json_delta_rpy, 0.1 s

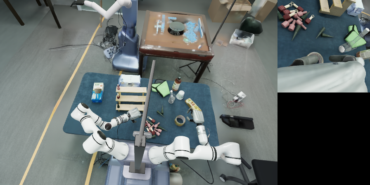R 341 -374 228, 37 55 -75, 92 -7 40, 25, tips -3 100 120, -12 125 142, -19 82 91, -37 86 78, -52 84 64. L 296 34 143, 3 -21 -98, 78 -61 15, 37, tips -31 91 122, -29 121 155, -7 83 92, 3 93 75, 22 92 73. Camera -185 -1 1327, 54 4 -84, 10 -99 2

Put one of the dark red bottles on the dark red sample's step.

{"right": {"grip": 0.30}, "left": {"position": {"x": -7.3, "y": -24.0, "z": -13.1}, "rotation": {"roll": 1.4, "pitch": 0.3, "yaw": -3.7}, "grip": 0.36}}
